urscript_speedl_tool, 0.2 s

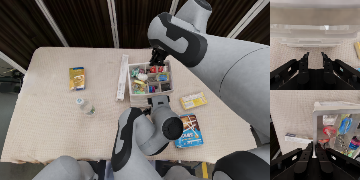R 91 610 391, -34 94 -2, 11 2 -99, 5. L 109 748 192, -3 91 42, 99 -2 13, 31. Camera 849, 1 93 37, 100 -1 0

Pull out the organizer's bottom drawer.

speedl(in_tool([0.000, 0.000, 0.000, 0.00, 0.00, 0.00]), a=5) # right
rq_move(255) # right
speedl(in_tool([0.002, 0.002, 0.002, 0.01, 0.03, 0.00]), a=5) # left
rq_move(162) # left
